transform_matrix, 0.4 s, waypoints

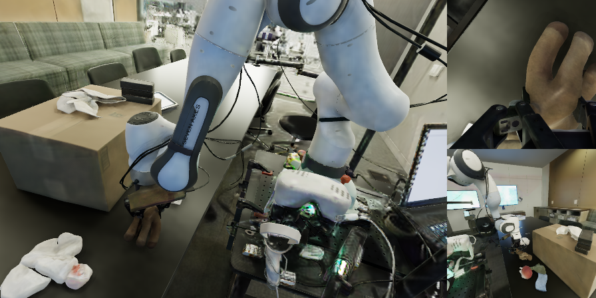R 463 234 80, -3 -2 -100, 74 67 -3, 46. Camera 199 652 664, 15 -83 -53, -95 -28 16
matrix: -0.669 0.743 -0.031 0.463 0.743 0.669 -0.018 0.234 0.007 -0.035 -0.999 0.080; gripper: 0.046

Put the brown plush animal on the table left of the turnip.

matrix: -0.653 0.757 0.000 0.477 0.757 0.653 -0.004 0.244 -0.003 -0.002 -1.000 0.061; gripper: 0.008
